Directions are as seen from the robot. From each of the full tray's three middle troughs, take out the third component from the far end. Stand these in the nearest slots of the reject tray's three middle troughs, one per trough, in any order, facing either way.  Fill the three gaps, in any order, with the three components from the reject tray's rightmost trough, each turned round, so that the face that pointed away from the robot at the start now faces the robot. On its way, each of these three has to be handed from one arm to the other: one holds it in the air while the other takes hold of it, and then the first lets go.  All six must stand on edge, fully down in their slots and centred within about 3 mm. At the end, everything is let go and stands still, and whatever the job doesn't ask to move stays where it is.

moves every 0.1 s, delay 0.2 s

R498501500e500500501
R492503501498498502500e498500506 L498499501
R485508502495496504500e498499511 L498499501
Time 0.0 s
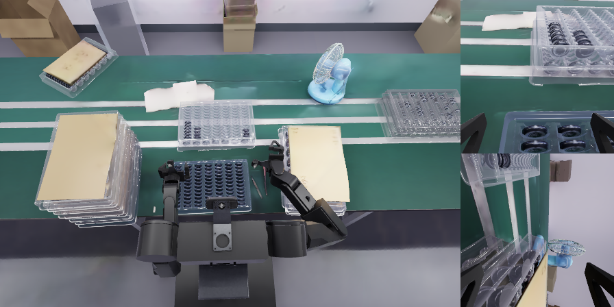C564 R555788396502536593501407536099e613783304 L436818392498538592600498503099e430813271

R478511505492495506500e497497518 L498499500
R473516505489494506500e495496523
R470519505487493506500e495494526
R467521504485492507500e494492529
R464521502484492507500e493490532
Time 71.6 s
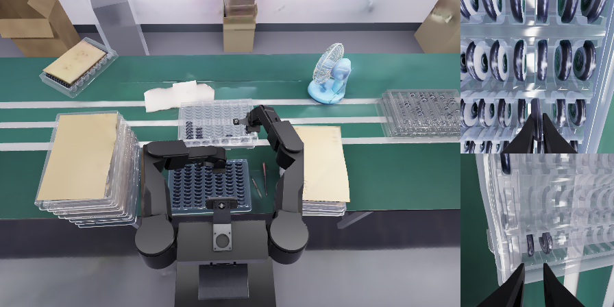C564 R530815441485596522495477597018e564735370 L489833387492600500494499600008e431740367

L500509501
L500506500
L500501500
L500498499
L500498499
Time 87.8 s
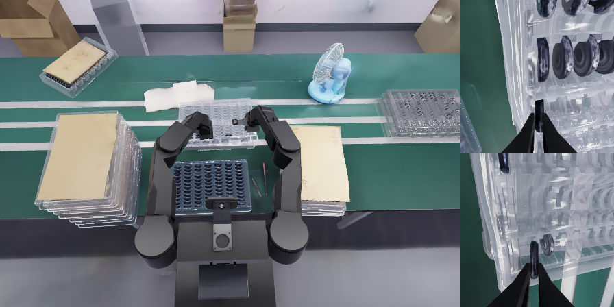C564 R529815442486596524494475597008e561735371 L476822432507599515492485599008e444733370

R501498497 L498500498
R500501497 L497498498
R499502497 L498496499
R499502498 L498496499
R500502498 L498496500
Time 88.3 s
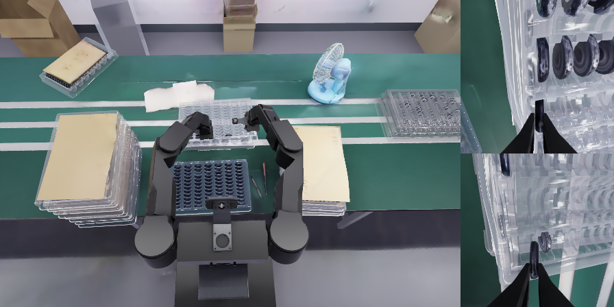C564 R529813442486596524494475597008e563734371 L476822432507599515492485599008e444733370

R501502498 L498496500
R501502498 L498496500
R500502499 L498496501
R500502499 L498496501
L498496501
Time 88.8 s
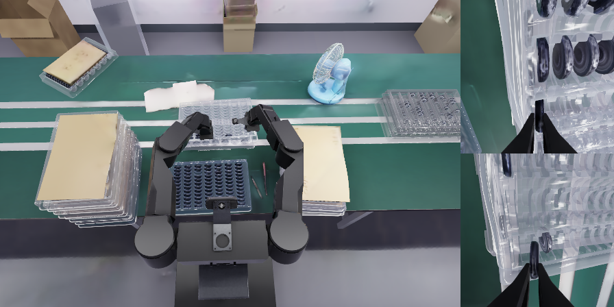C564 R529813442485596524493475597008e563734370 L475822432507599515492485599008e444733370

L499496502
L500497502
L501496503
L501497502
L501497502
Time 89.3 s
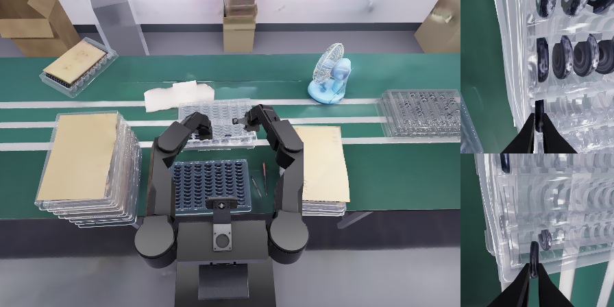C564 R529813442485596524493475597008e566734370 L475822432507599515492486599008e443733370

L501498502
L501498501
L502499500
L502499500
hold
R499493498506496503500 L501500500500500499514
R499485497511491507500 L501500500500500499505
R502480489513487508500 L500497502
R503479488515487506500 L499494505
R497481481515485505500 L500490508
R495481478515485505500 L500487511
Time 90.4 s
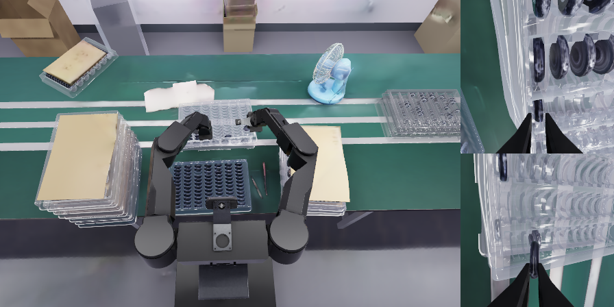C564 R529806440469588536488458590008e581734365 L474822432507599514493487599012e443732370

R497481476515486506500 L504481510
R500480475515487506500 L504478509
R501481473516487505500 L504473497
R500481471516487505500 L506469486
R499488480510491502500 L506479483499504498500
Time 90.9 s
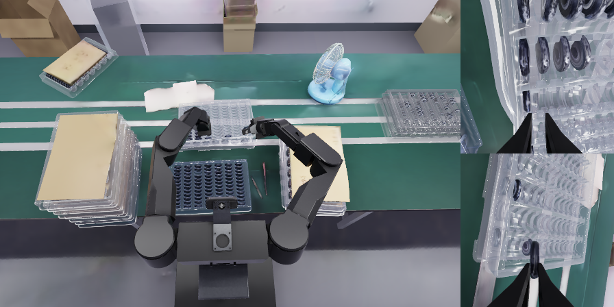C564 R529797430449571548479435573008e600735354 L473814435505599515489485598012e442729370

R500488479510491502500 L510483483494501494500
R500481478515489504500 L515481482490497491500
R499481468515487505500 L513479483489495490500
R506483469515488505500 L506478486488493490500
R502483470516488506500 L508478488488493489500
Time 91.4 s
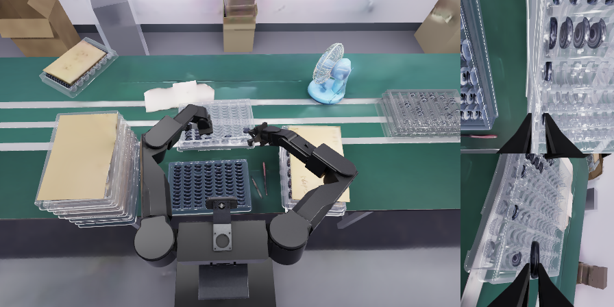C564 R528789418432554550477419555008e612736344 L478804425516599502484501599012e433723369

R499483470516488505500 L511478489488493489500
R500485471515488505500 L511480489489493490526
R501484474516488506500 L511482489488493490526
R502486477516489505500 L512483486487494489515
R501488478515489505500 L514484487488493490500
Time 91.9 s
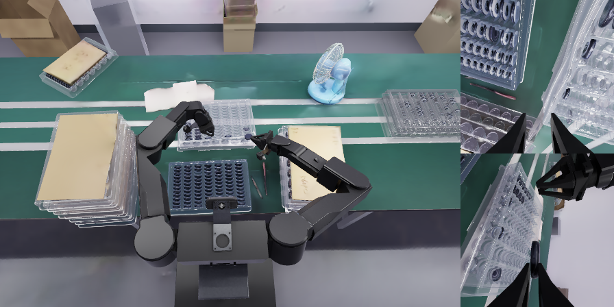C564 R529780405416528546483405527008e621738333 L483792419537591482474528592036e428723368

R501487482515489505500 L515487484487493490500e493500499
R502489485516489504500 L515487484487494489500e494499499
R503491491516489504500 L513490485488495492500
R505495498515491504500 L514489486487495491500
R505501504510496501500 L515488486487495490500
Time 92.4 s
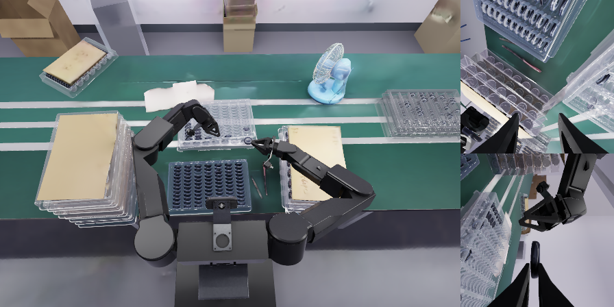C564 R528771395405503530497400500008e623741329 L491784413558576470469554578037e425724367

R502505504504499498500 L518489487487494489500
R498504501502499497500 L517491486487494489500
R498503500502499497500 L517491487487494489500e495504499
R498502500503499497500 L517490487487494489500e495504499
R498502500503499497500 L514496487487495493500
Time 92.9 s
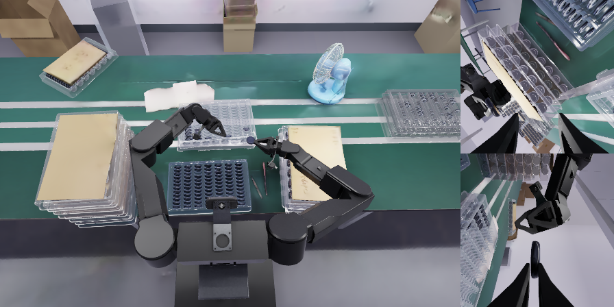C564 R531771396404499528500400494008e623743328 L500775408577552462476578558037e422727367

L515493488486494490500
L515495488487494489500
L516494488487494489500
L515494490487494489500
L514495490487494489500
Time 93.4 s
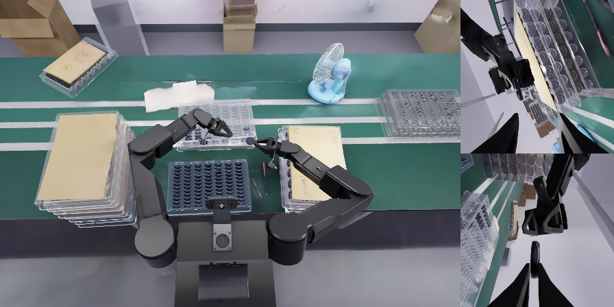C564 R530771396404500527497400492008e623743329 L508772404588530463484592535037e420731366

L514497491486493489500
L512498491486494489500
L512498492487494489500
L515499492493497494500
L517500490
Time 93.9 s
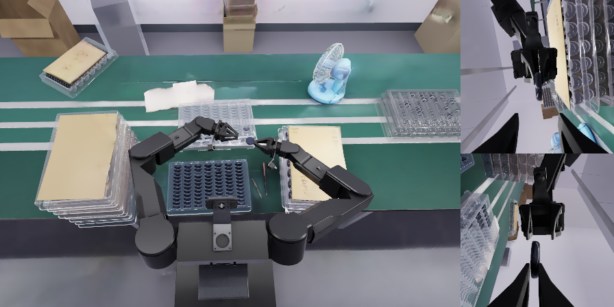C564 R530771396404501527497400492008e623743329 L515770402596503472500599510037e418739364

L517498492
L518498491
L516499491
L513500492
L512501493
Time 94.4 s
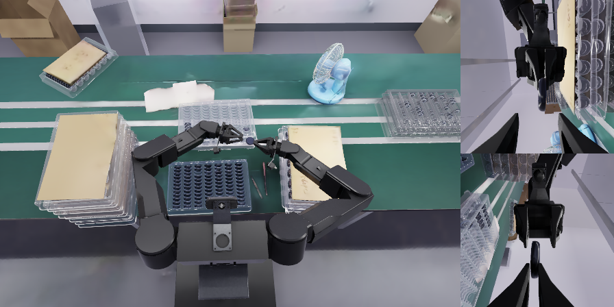C564 R530771396404501527497400492008e623743329 L520770400597500474502600508037e420742364

L510500493
L510500493
L510501494
L511500493
L510500494
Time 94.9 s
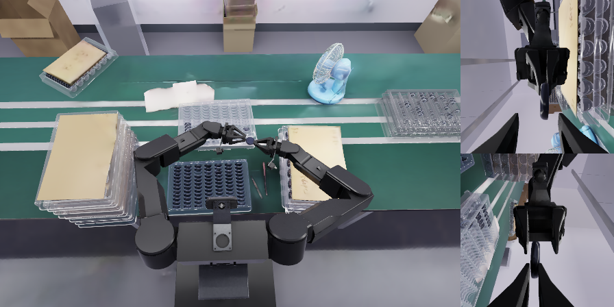C564 R530771396404501527497400492008e623743329 L522770400597500474502600508037e422742365

L506501495
L505501495
L504501496
L504501496
L504501496
L504500496
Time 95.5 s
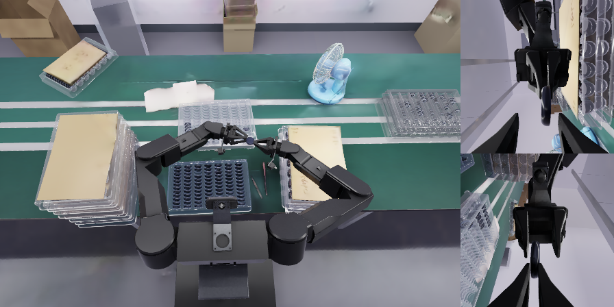C564 R530771396404501527497400492008e623743329 L524770399596500473502600508037e423742365

L503500497
hold
hold
hold
hold
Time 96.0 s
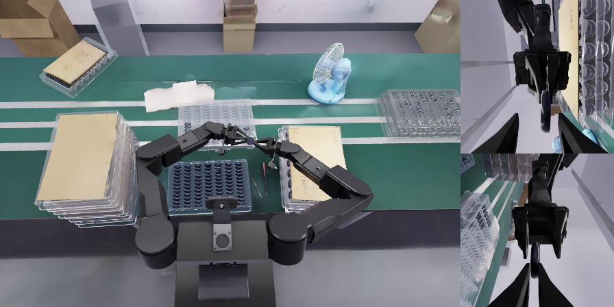C564 R530771396404501527497400492008e623743329 L525770398596500473502600509037e423742365

L501499499500500500495
L502497499500500500495
L502498499500500500492
L501499499500500500492
L500500500500500500492
L500500500500500499492
L500500500500500500492
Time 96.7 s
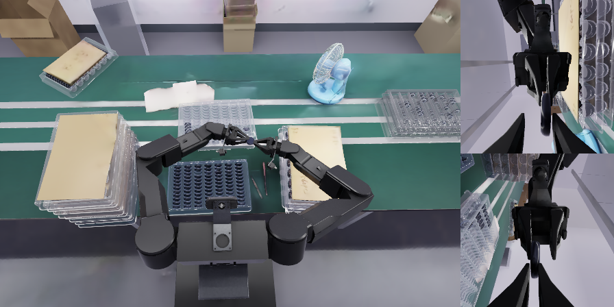C564 R530771396404501527497400492008e623743329 L526770398596501473502600508023e423742365

L500499500500500500492
L500499500500500499493
L500499500500500499495
L500499500500500500495
R501502500 L500499500500500500495
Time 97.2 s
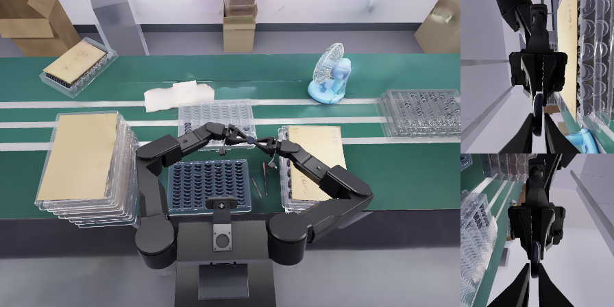C564 R530770396404500527498400491008e623743329 L526770398596501474501600508009e423742365

L500500499500500500495
L500500499500500500495
L500499499500500500506
hold
hold
R501501500500501500514
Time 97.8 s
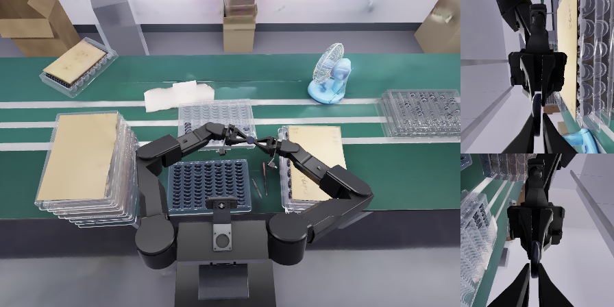C564 R530770396404500527498400491008e623743329 L526770398596501474501600508008e423742365

R500501500500501500513
R500500499500500500508
L498501504
L498501505
L498501504
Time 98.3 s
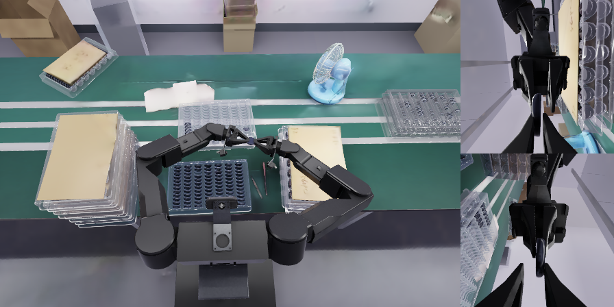C564 R530771396404500527497400492020e623742328 L526770397596501472502600507008e423741365

R505499497 L493501505
R511499496 L488501505
R512501497495504498500 L483502507505503504500
R515503500490509495500 L478503509510506509500
R511499500489509495500 L477503511512506511500
R505493503490508497500 L475507509512507512500
R500493508490508499500 L473515505512507512500
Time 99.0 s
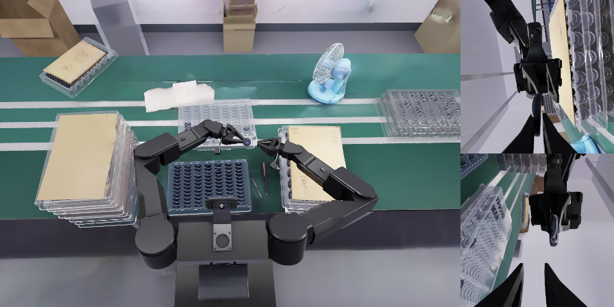C564 R536776397408514536486401502020e625740326 L520769397592512463494598519008e422738365

R500497510489509498500 L472516504512506512500
R499500513488509497500 L471515502511507512500
R495499515489508498500 L470515501511507511500
R493501519489509498500 L470518500512507511500
R490505521489509498500 L468520498512507512500
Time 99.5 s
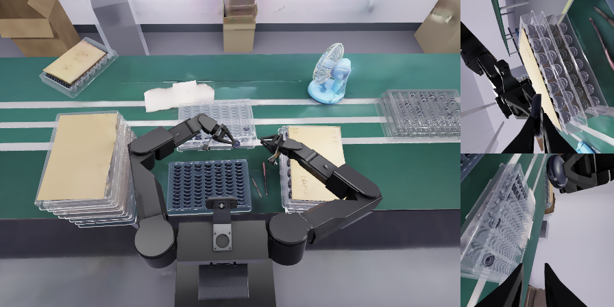C564 R540778404419531549478405523020e625735327 L508776396580539454481589542008e419730366

R490506525489509498500 L469520496511508512500
R494508527488510497500 L470519493511509511500
R494509530489510497500 L471521491511509511500
R492509530489509497500 L470521489510509511500
R491512530488510497500 L470521490510508511500
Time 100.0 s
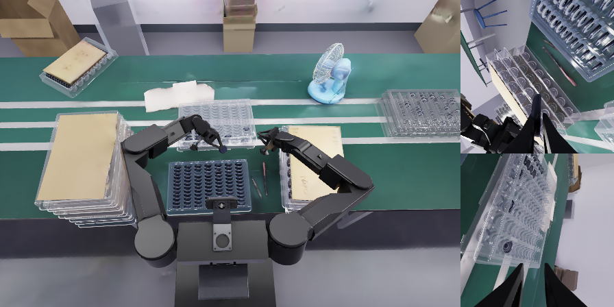C564 R538785416432549554474414544020e619735336 L492787394561565455472571565008e415725364

R491511531489511497500 L472522490510508511500
R491512530488510497500 L473522488510509511500
R491513530488510497500 L474522488510510511500
R492512530489511497500 L475521488510510510500
R491513528488511497500 L477521488510509510500
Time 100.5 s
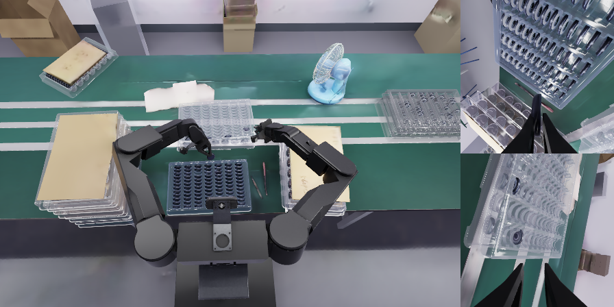C564 R535794430449567554474428564020e606735349 L478799390538585463471549582008e411721363

R492514526488511497500 L478521488510509511500
R492513526489512497500 L480521488510510511500
R493513522488512497500 L483520488510510510500e491507496
R493513520488511497500 L485520488510509510500e490511496
R494512518489512497500 L490519488509508508500
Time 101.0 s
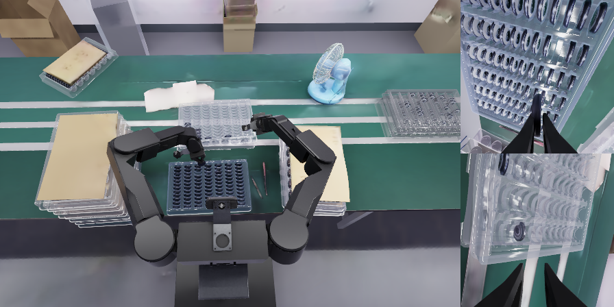C564 R532803441467582547480445581020e589735361 L467809387513597480480523595008e408720361

R494511515489512497500 L493521486508510509500
R496512510489512497500 L496519489509511510500
R496511508489512497500 L497520489509510511500e504516502
R496504505493508500500 L503514488503507506500e501517501
R497501505498504502500 L508513486497503499500
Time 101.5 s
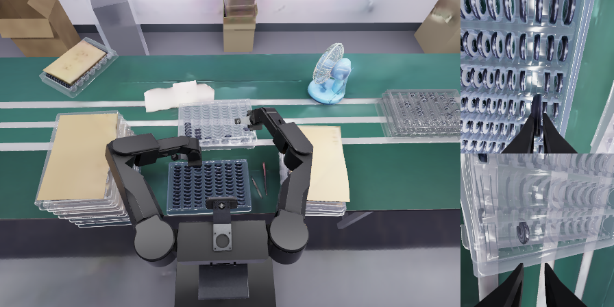C564 R531812446485593534489464593020e571735369 L460817387490599502493498600008e407723361

R496501502499502503500 L504510496
R501503502 L503510499
R498503500 L503510500
R496503500 L501510499e499514499
R495504499 L500510499e498514498
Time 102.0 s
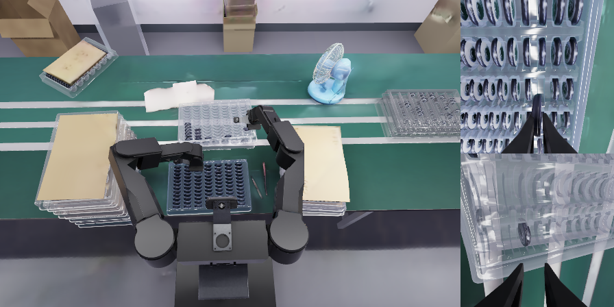C564 R531813447487593533493466594020e564735370 L462821384491600500495500600008e407728361

R494506499 L501510499
R494507498 L499510501
R494506498 L498507502
R495503498 L499505500
R496502498 L499503500
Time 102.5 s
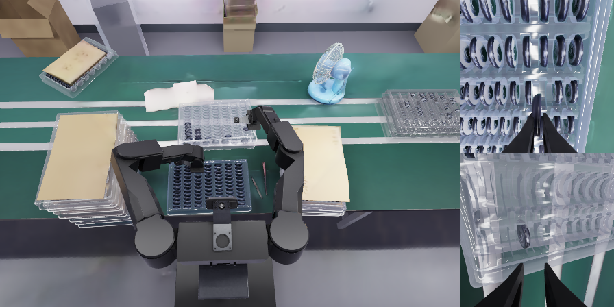C564 R531815447485593533494466594020e563736370 L462825384491600500495500600008e407731361

R495501499 L500503500
R495501498 L500503500
R495502498 L500503500
R496501499 L500503500
R497500499
R497499500
R498499500
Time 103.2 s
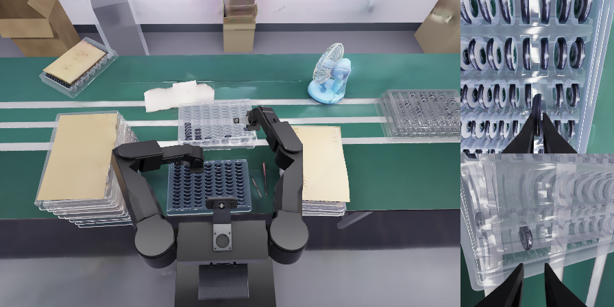C564 R530815447485593533494466594020e563736370 L462825384490600499495500600008e408732361

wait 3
L501504500
L501509500500499500500
L501513499
L499513499
L498513501
L498513502
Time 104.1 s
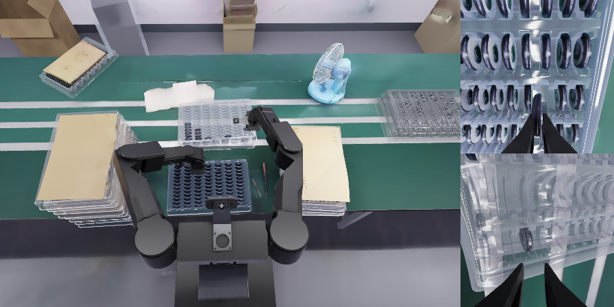C564 R530815447485593533494466594020e563736370 L463829384491600499495500600008e409734361

L498510501
L497513500
L497516500
L498516497
L499509500
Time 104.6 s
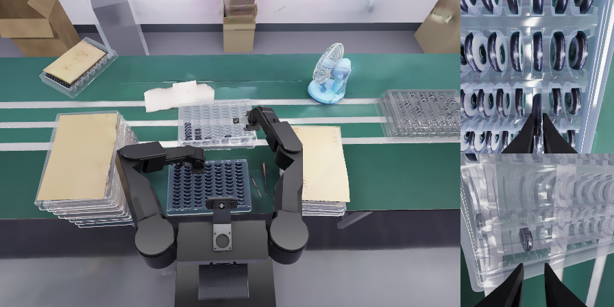C564 R530815447485593533494466594020e563736370 L463833385492600500494500600008e410736362

L499505500
L499501499
L499499499
L499499499
hold
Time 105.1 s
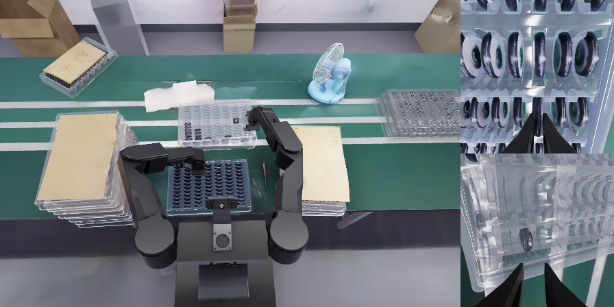C564 R530815447485593533494466594020e563736370 L463835385491600499495500600008e411738362

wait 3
L499500498
L499500498
L498501499
L498501499
hold
hold
L499500500500500500514
L499500500500500500507
hold
L501499501
L502499501
L502499501
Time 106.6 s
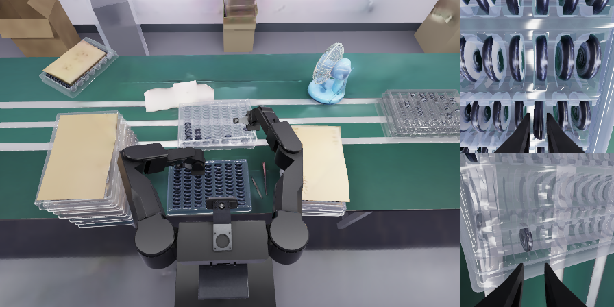C564 R530815447485593533494466594020e563736370 L462835385491600499495500600015e411738362

hold
L500496501
L500492502
L501486502
L502479502
L505473503501499497500
L507470501501500496500
L519472499500501496500
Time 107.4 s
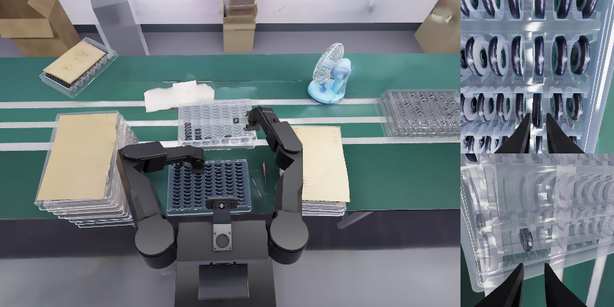C564 R530815447485593533494466594020e563736370 L463829386491600499494501600015e411735362

L530474499500500495500
L531488499501501495500
L528499497500502495500
L519504497500501496500
L512504499
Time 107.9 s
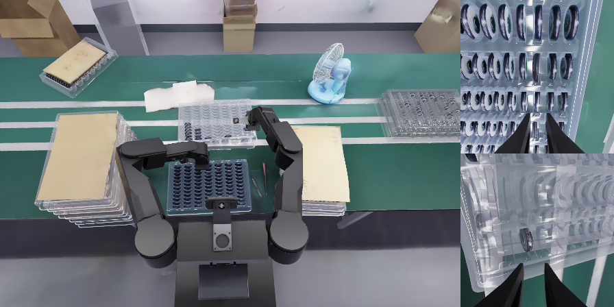C564 R530815447485593533494466594020e563736370 L472821386497600500494500600015e411731363

L507507498
L505508499
L502509501
L501509501
L501509501
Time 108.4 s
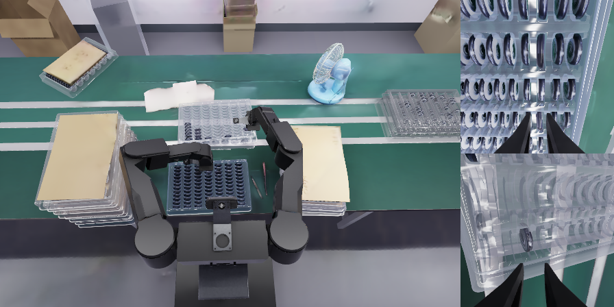C564 R530815447485593533494466594020e563736370 L475823385500600500494500600015e413733363

L501510501
L501507501
L500504501
L500503500
L501503500
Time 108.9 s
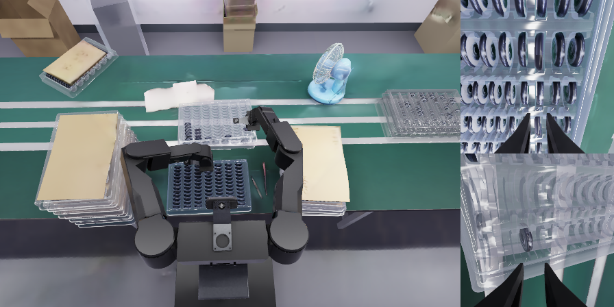C564 R530815447485593533494466594020e563736370 L476825386500600500494500600015e414735363

L501503500
L500502500
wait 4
R497503499500499500500
R495506498
R495507497500498500500
R498510496
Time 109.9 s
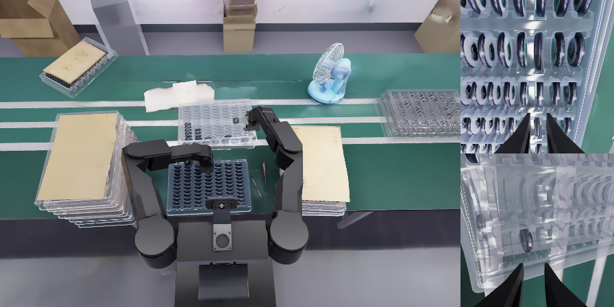C564 R529815447484593533494466594020e563737370 L476826386500600500494500600015e414735363

R502512497
R503510498
R503509499
R506510500
R508509500500501497500
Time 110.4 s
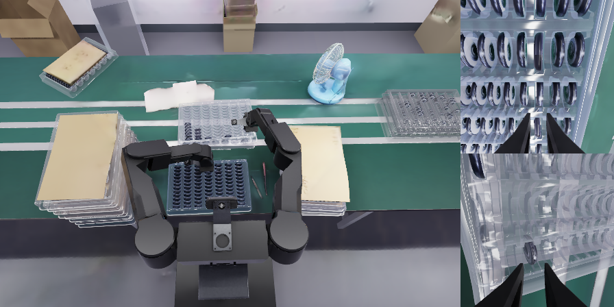C564 R526817446481593532493466594020e562738370 L476826386500600500494500600015e414735363

R509508499500501497500
R508505500
R507504500
R507504500
R507504500
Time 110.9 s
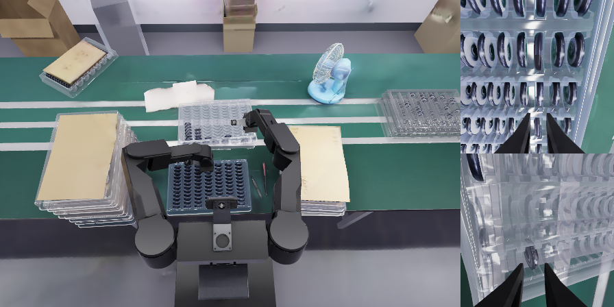C564 R526818446481593532494466594020e561738370 L476826386500600500494500600015e414735363

R507504500
R507503500
R506502500
R503501500
hold
hold
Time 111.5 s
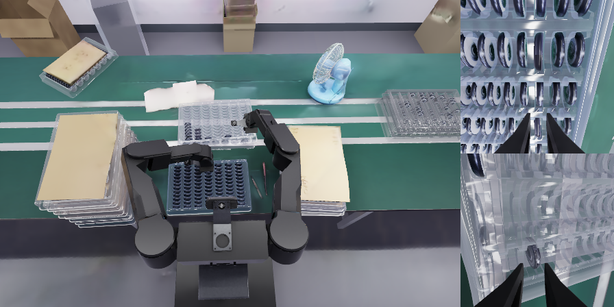C564 R527819446482593532493466594020e561739370 L476826386500600500494500600015e414735363

hold
L500506500
L499512500
R499503500 L499515499
R499505500 L501513498
R502508499 L503511500
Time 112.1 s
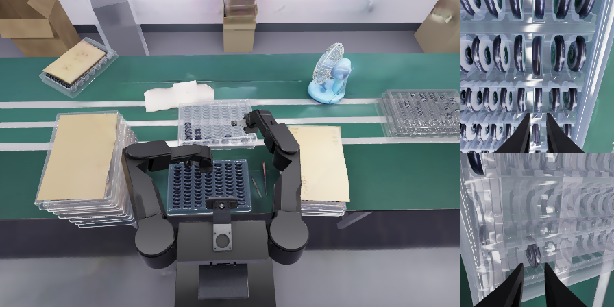C564 R527820446483593533493466594020e561739370 L475830386500600500493500600015e415737363

R502508500 L503510500
R499505500 L502507500
R498504501 L502505500
R497504502 L502505501
R499506502 L502507500
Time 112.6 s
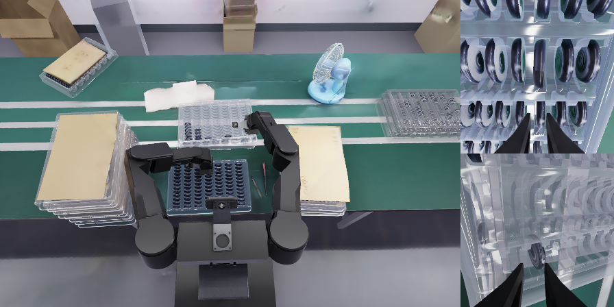C564 R528823446483593533493466594020e559740370 L475834386500600500493500600015e416740363

R499504502500500499495 L502505499500500500495
R500502501500500499495 L503502499500500500495
R501500501500501500492 L503499500500501500495
R501499500500501500494 L503499500500501500495
R500499500500501500495 L503499501500500500495
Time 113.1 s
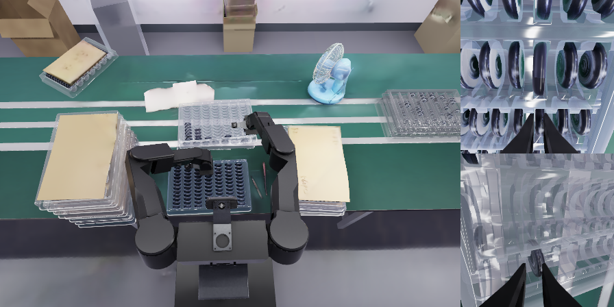C564 R528824447483593533493466594013e557740371 L475836386500600500493500600008e417741363

R498499500500500501495 L503499501500501500495
R497500500500500501495 L503499501500501499495
R499500500500500501495 L502499500500500499506
R498497499500500501506 L502496500
R497494498 L502493498
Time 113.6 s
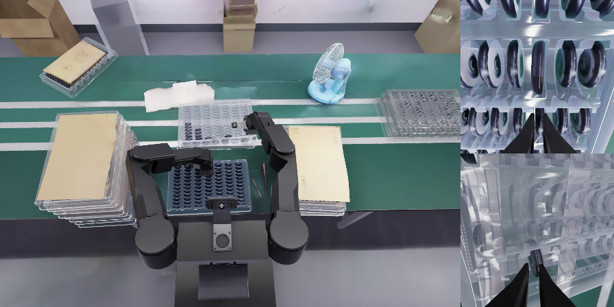C564 R528824447484593533493466594010e557740371 L475836386499600500494500600008e417741363

R493495498 L502494498
R495495500 L501496498
R495496500 L501496498
R496496501 L501496498
R495496501 L501496498
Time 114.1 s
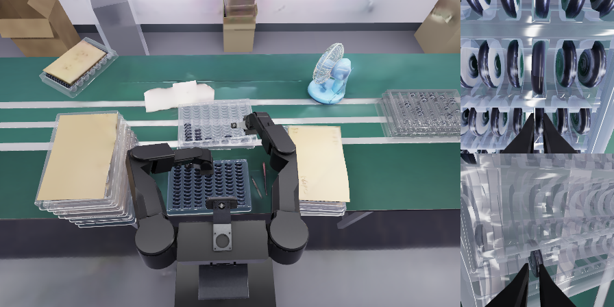C564 R528824446486593533491465593010e558740370 L475836386499600500494500600008e417741363

R496496501 L501497499
R496497500 L501498499
R497498500 L501498499
R497498500
R498498500
R499498500
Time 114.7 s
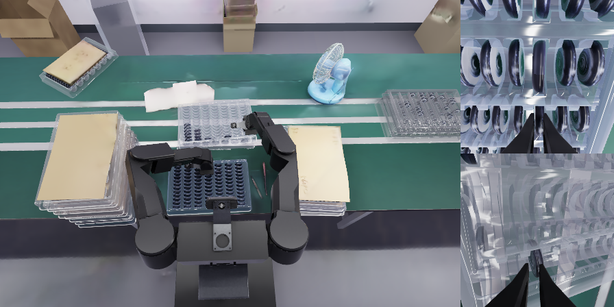C564 R527824446485593533491466594010e558740370 L475835386499600500494500600008e417741364

hold
hold
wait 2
L501496500
L500491501
L501483501
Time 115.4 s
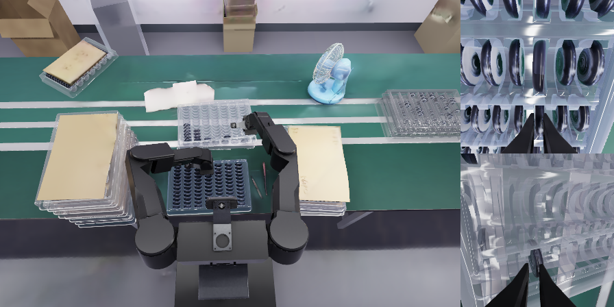C564 R527823446484593533492466594010e558740370 L475835386499600500493500600008e417740364

L501479501
L501472506502500498500
L500467513504499498500
L501462529506498497500
L505461539506498496500
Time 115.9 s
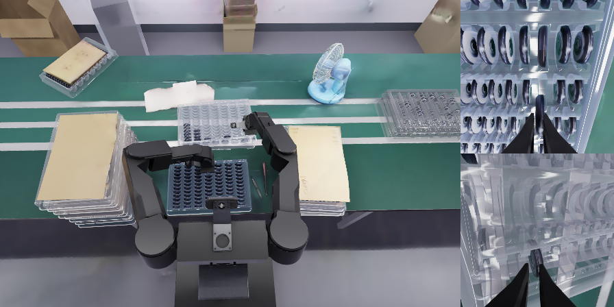C564 R527823446484593533492466594010e558740370 L477824386502600500495500600008e415734364

L505470543506497497500
L503479545506496499500
L505483541504497499500
L503489530503497499500
L501489534504495499500
